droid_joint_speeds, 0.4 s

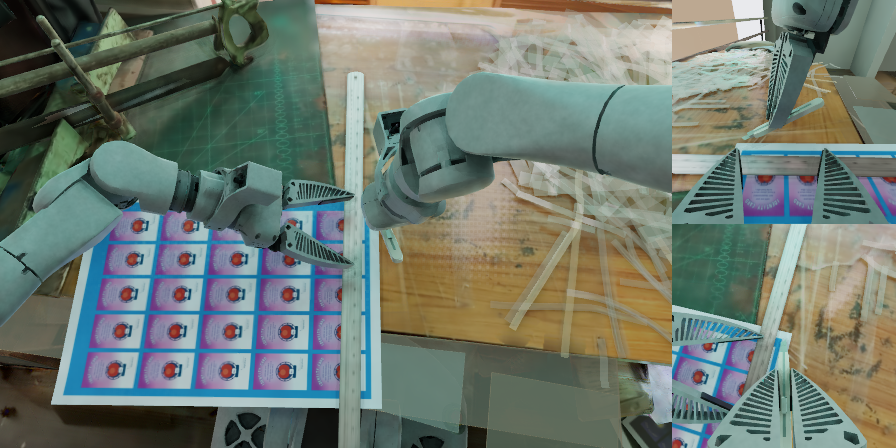R joints 38 -27 -132 -94 150 -31 -32, 527 -51 61, 19 14 -97, 34 -94 -7, 14. L joints 38 45 48 -80 -27 5 -58, 512 7 40, 8 -85 -53, -100 -10 0, 103. Camera 206 -48 802, 38 8 -92, 12 -99 -4

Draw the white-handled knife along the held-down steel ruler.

[-0.07, 0.02, 0.08, 0.07, 0.05, -0.05, -0.09, 1.00, -0.05, 0.02, 0.10, 0.02, -0.05, -0.03, 0.04, 0.14]
